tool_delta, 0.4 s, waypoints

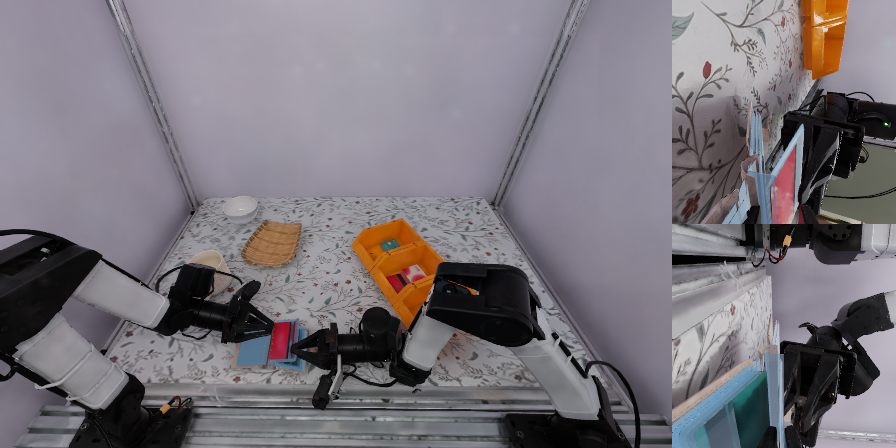R -90 601 306, -100 8 1, -8 -100 -1, 3. L -161 595 356, 95 32 -5, 32 -95 -2, 20. Camera 666, -1 64 77, 100 1 0

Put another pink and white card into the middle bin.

R492500498500495501497 L497496501501499498501
